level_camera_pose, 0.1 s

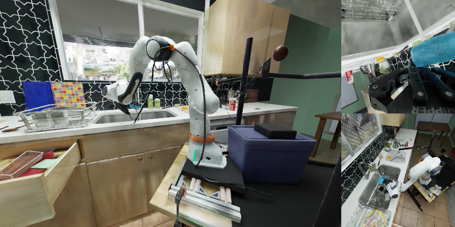R -285 157 1050, 43 39 81, -76 -33 56, 6. Camera 266, 0 22 97, 100 0 0
R429539512543539581424467556006

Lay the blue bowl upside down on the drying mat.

R432539518544538581423469556000
